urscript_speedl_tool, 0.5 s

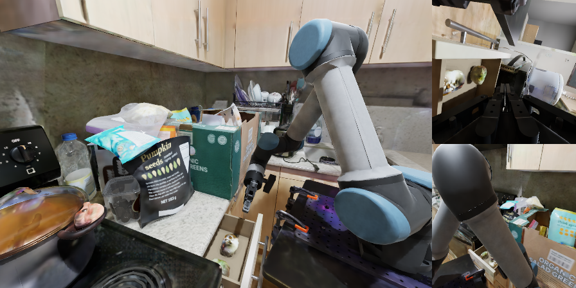R 116 407 522, -35 32 -88, 10 -92 -37, 1. Camera 885, 0 31 95, 100 -1 0

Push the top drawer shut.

speedl(in_tool([0.102, -0.101, -0.071, -0.35, -0.20, -1.16]), a=5)
rq_move(255)
